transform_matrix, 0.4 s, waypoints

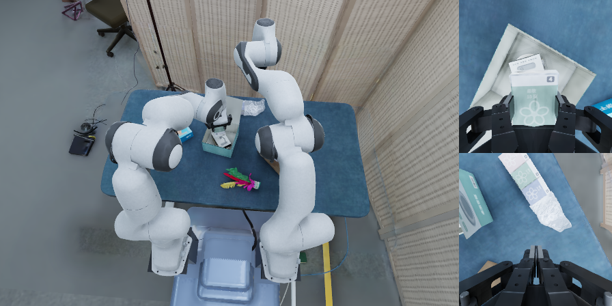R 728 -112 291, 0 0 -100, 84 -54 0, 1. L 530 66 159, 0 -2 -100, -27 96 -2, 44. Camera -180 -25 1255, 46 2 -89, 6 -100 0
right matrix: 0.541 0.841 0.003 0.728 0.841 -0.541 0.002 -0.112 0.004 0.002 -1.000 0.291; gripper: 0.001
left matrix: -0.962 -0.271 0.001 0.530 -0.271 0.962 -0.020 0.066 0.005 -0.019 -1.000 0.159; gripper: 0.044

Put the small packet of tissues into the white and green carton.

right matrix: 0.541 0.841 0.003 0.728 0.841 -0.541 0.003 -0.112 0.004 0.001 -1.000 0.291; gripper: 0.000
left matrix: -0.958 -0.286 0.001 0.543 -0.286 0.958 -0.003 0.060 0.000 -0.003 -1.000 0.156; gripper: 0.004
